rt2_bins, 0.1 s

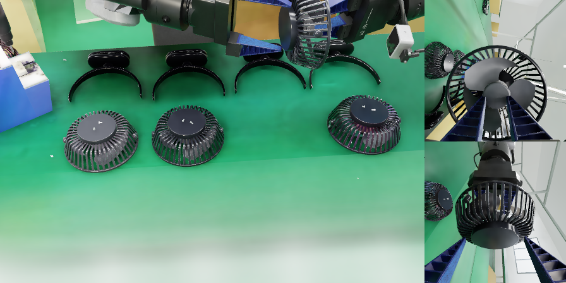R 384 145 237, 32 94 -7, 17 2 98, 94. L 381 195 237, 35 -93 -6, 21 1 98, 33. Camera 972 -6 624, -67 4 -75, 7 100 -1

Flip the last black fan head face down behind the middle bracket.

0 128 128 128 128 130 128 121 128 128 128 128 128 128 221
